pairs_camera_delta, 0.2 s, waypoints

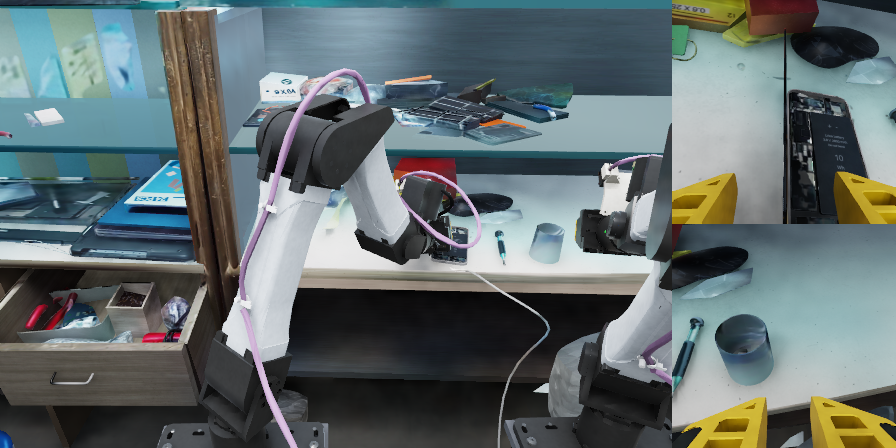R 438 12 800, 16 -1 99, 98 9 -16, 18. L 174 15 914, 32 -6 94, 94 -9 -33, 45. Camera 510, 0 -88 -48

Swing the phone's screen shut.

R: position x=+0 y=+1 z=+0 rotation rx=-0.1 ry=+0.4 rz=+0.2 grip=+1 | L: position x=+0 y=-4 z=-1 rotation rx=+0.9 ry=+0.4 rz=-0.5 grip=-1
